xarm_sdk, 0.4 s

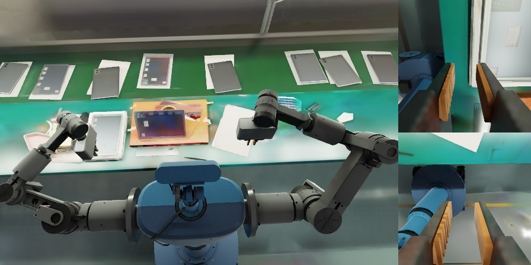R 280 -246 286, 0 -1 -100, -1 -100 1, 18. L 344 454 126, 0 0 -100, 100 1 0, 17. Camera -167 -20 1159, 50 -2 -87, -4 -100 -1
right.set_servo_cartesian([279.5, -246.1, 286.2, 179.7, 0.1, -0.5])
right.set_gripper_position(228)
left.set_servo_cartesian([344.0, 453.6, 125.9, 179.9, 0.2, 90.4])
left.set_gripper_position(219)

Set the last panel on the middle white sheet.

right.set_servo_cartesian([279.4, -243.7, 285.7, 179.6, 0.0, -0.2])
right.set_gripper_position(226)
left.set_servo_cartesian([308.6, 443.4, 170.3, 180.0, 0.3, 90.3])
left.set_gripper_position(226)
